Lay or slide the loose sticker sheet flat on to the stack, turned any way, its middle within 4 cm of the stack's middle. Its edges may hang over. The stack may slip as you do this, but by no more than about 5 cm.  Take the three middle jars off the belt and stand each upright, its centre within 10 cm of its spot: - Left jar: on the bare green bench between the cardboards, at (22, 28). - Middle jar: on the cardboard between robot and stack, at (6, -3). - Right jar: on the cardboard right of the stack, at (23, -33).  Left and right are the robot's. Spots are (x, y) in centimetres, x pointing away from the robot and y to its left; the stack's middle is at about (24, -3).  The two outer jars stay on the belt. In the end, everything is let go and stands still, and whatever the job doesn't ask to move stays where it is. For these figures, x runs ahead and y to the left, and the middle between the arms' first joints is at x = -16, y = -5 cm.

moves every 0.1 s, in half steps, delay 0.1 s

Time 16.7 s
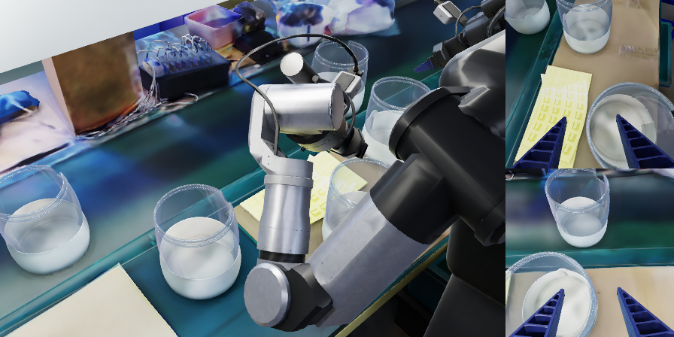C542 R604648512455568557578500562060e689615446 L546646433543568559581500441060e515634341

hold
hold
hold
hold
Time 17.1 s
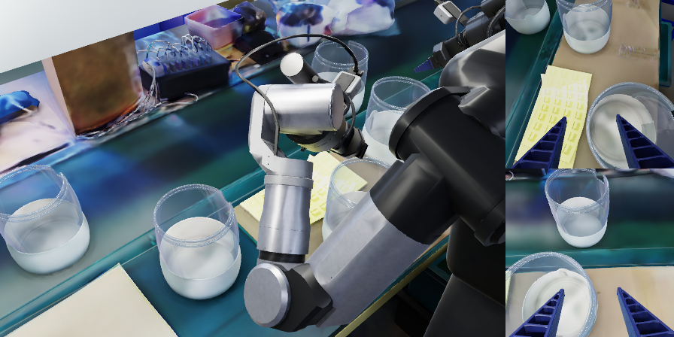C542 R604648512455568557578500562060e689615446 L546646433543568559581500441060e515634341

hold
hold
hold
hold
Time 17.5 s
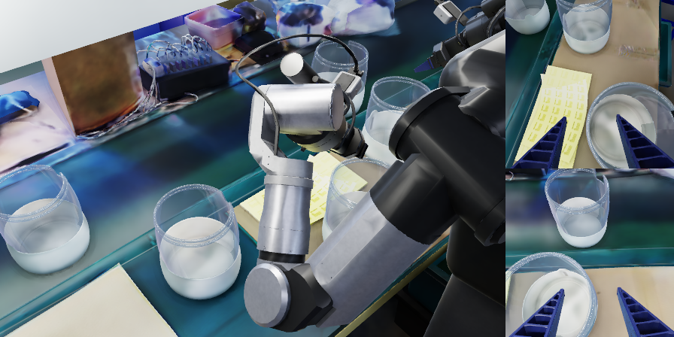C542 R604648512455568557578500562060e689615446 L546646433543568559581500441060e515634341

hold
hold
hold
hold
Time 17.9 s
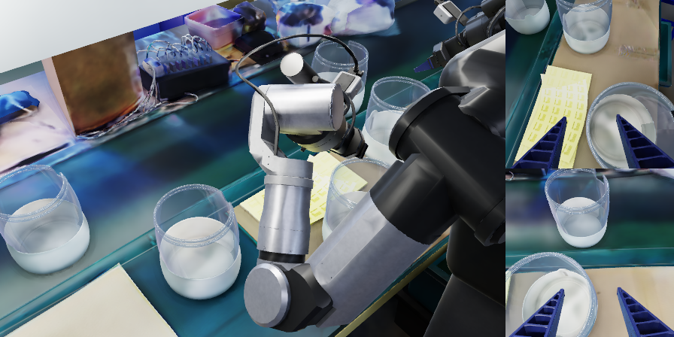C542 R604647512455568557578500562060e689615446 L546646433543568559581500441060e515634341

done
